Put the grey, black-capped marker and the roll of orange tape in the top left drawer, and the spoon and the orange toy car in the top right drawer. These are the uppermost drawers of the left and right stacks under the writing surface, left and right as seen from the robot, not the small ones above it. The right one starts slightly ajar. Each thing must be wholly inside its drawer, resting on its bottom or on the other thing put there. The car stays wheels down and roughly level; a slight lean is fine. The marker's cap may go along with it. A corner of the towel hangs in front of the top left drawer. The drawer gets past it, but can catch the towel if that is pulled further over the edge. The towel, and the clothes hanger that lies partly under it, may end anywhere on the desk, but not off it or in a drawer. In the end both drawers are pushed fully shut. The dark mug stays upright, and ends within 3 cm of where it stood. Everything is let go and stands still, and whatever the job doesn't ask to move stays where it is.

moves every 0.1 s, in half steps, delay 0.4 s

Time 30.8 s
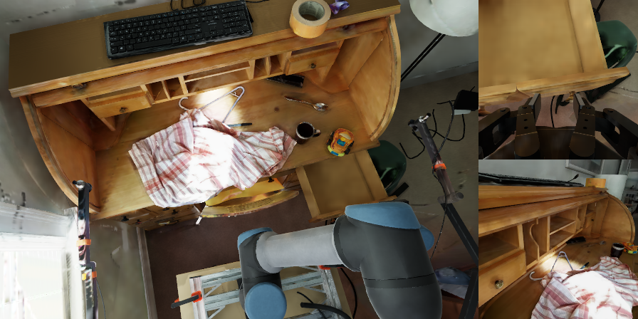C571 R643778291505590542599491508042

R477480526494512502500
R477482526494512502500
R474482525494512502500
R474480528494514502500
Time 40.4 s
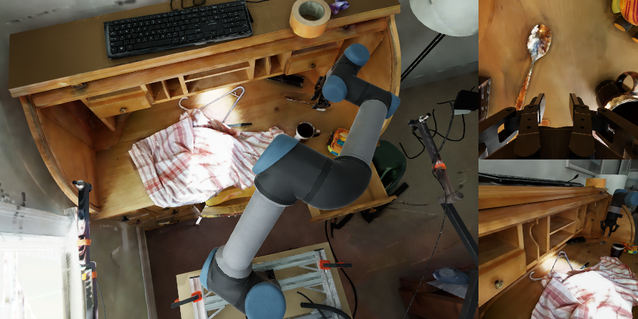C571 R583748399480598501503501400032

R511526525498514510500
R511526522498514510500
R511526522500512508500
R509524519500512508500
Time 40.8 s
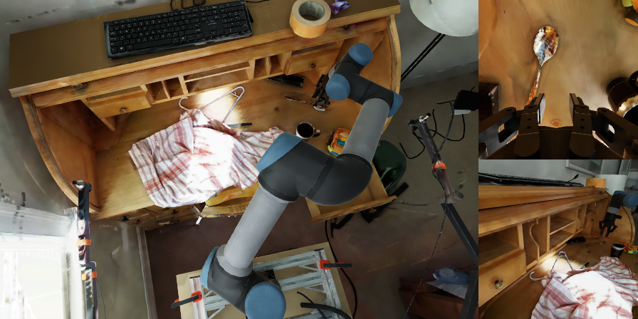C571 R584749403475597503495501400032

R509524516498510507500
R508522515498510507500
R508522515498508507500
R506520510500508506500
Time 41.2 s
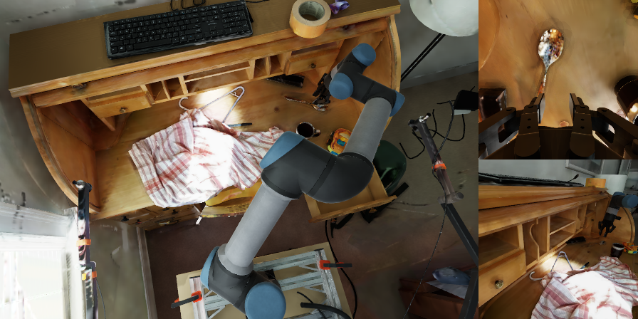C571 R586751406472596504489501401032

R506520510498506504500
R505520509498506504500
R504520507498506504500
R504518507498506504500
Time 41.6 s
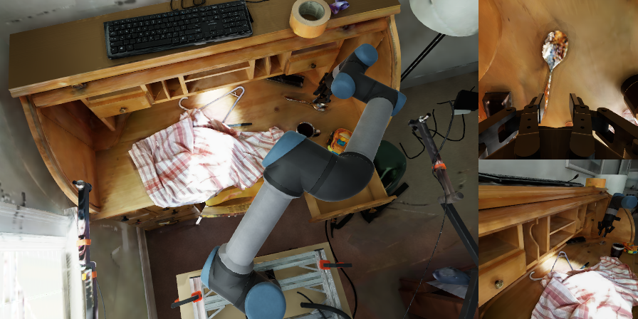C571 R586752407470595505486501401032

R504518507498506504500
R502518506498504504500
R502518506
R504518504498504504500
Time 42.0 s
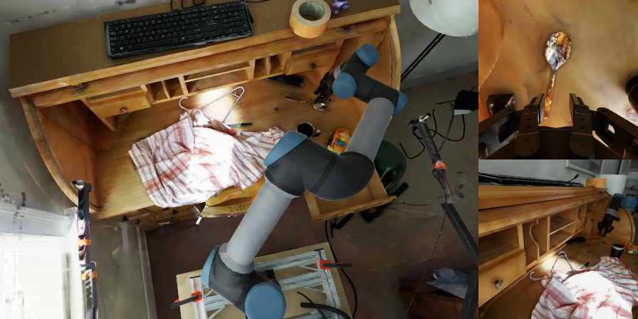C571 R587753409468595506484501401032

R504518504
R504518504
R502518506500504503500
R502518506500504503500
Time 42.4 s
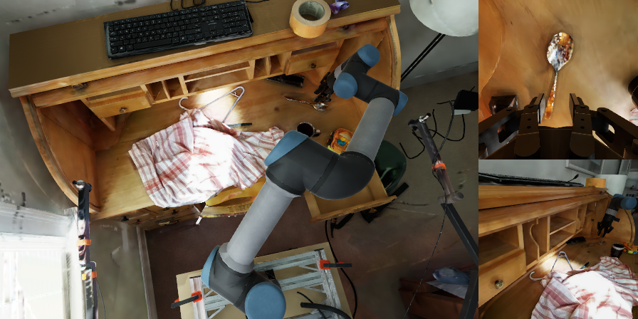C571 R588753410467594507482501402032

R502516506500506503500
R502516506498506504500
R503516503
R503516503
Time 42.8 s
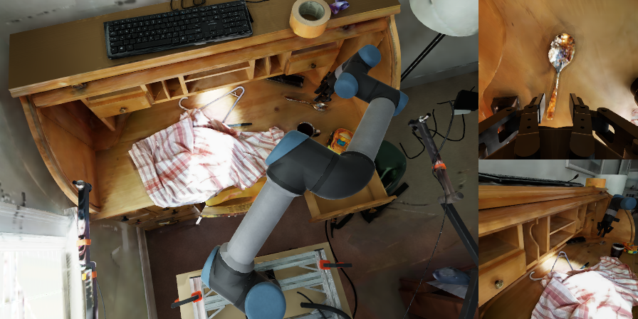C571 R588754411466594507480501402032

R501516501
R500514500
R500514500
R499514499
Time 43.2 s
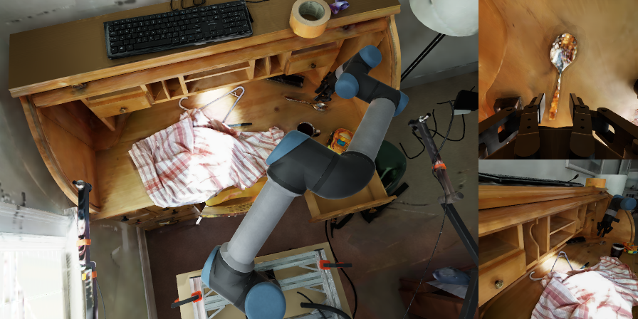C571 R588754411465593508478501402032

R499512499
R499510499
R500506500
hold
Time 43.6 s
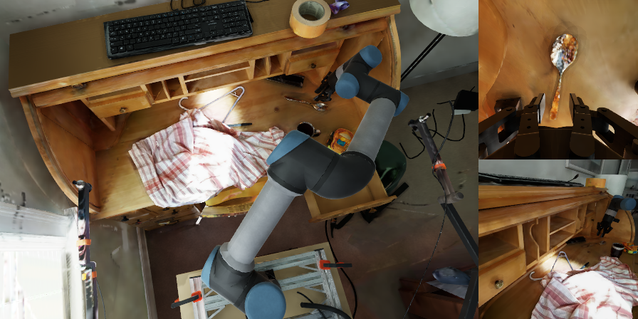C571 R589755412465593508478500402032

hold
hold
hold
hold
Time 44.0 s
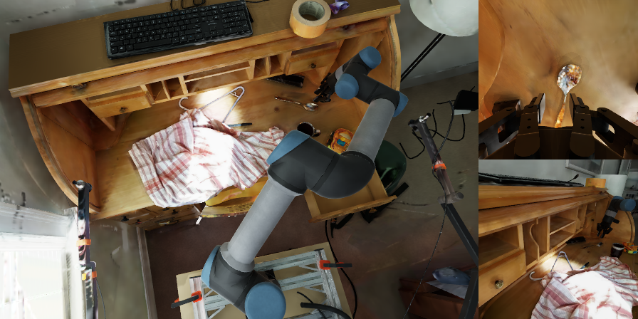C571 R589756411465593508478500403032

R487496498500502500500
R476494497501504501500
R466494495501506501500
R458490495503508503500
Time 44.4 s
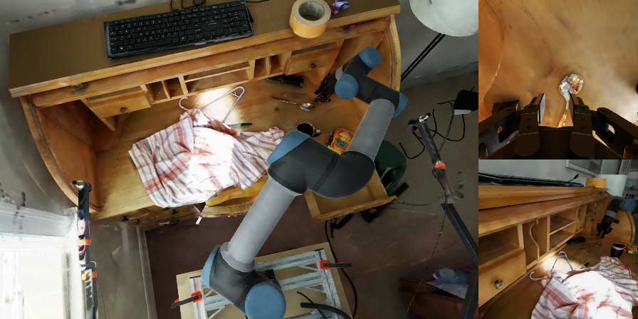C571 R589757411464593508477499403032

R453490496503508503500
R449492497503510503500
R448494498503510503500
R446496497503510503500
R446496497503510503500
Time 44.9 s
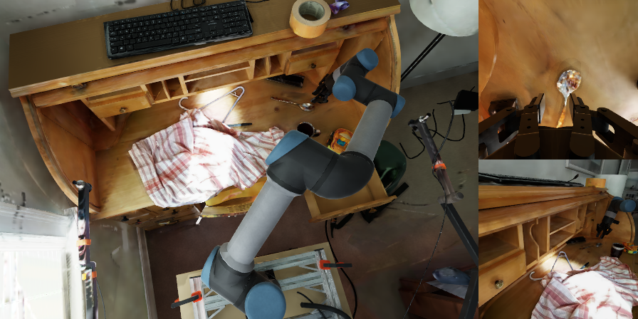C571 R586757411464593508476499403032

R446496497501508504500
R448496498501508504500
R453504502503506503500
R460514503
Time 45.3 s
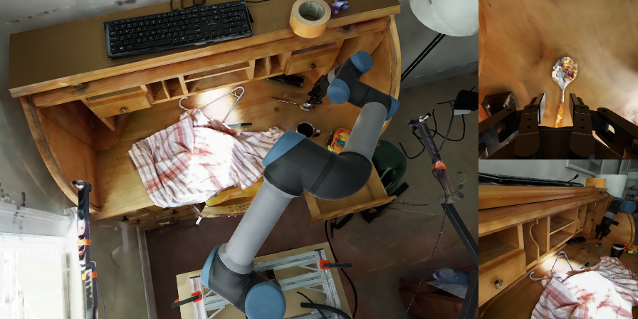C571 R581757410463592510472499404032

R467524505
R471530507
R474534507
R474538507
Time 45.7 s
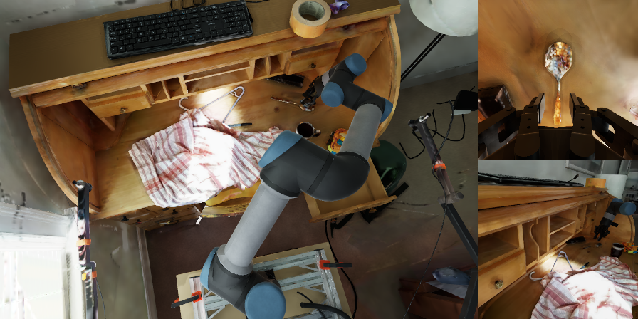C571 R575758410462592512468499405032

R476542506
R476544506
R476546506
R477540504
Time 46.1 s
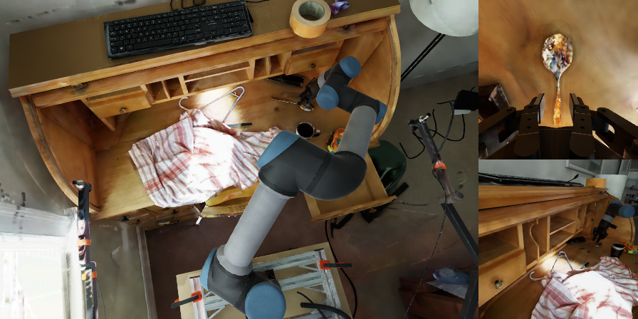C571 R571762411462592513467500406032

R481532503
R486522502
R490514501
R492510500499500501468
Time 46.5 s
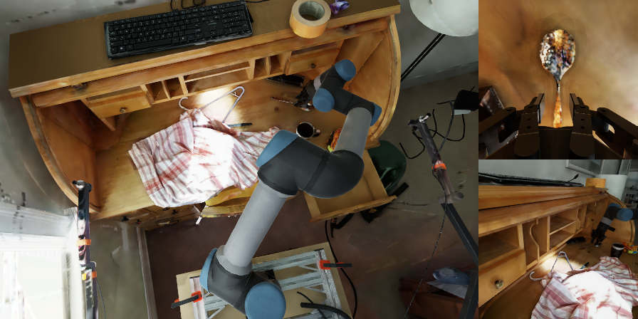C571 R569766412462592514467500406032

R492508500499500501468
R493506498499500501468
R494502500
R497500500500500500475
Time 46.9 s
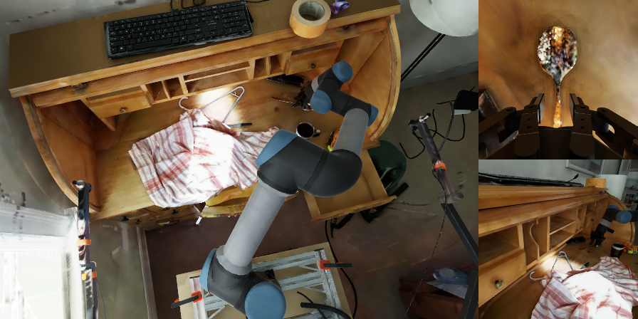C571 R568769412462592514467500406032

R499500499500500500489
R500500500500500500493
R501500499500500500493
R501500499500500500493
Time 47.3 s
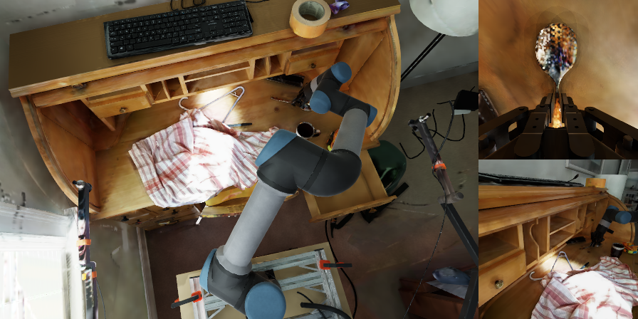C571 R567770412462591513467500406009

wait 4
R503492497
R506484498
R509472495
R512460495
R516450497
R519442497
R521438497
R520444498
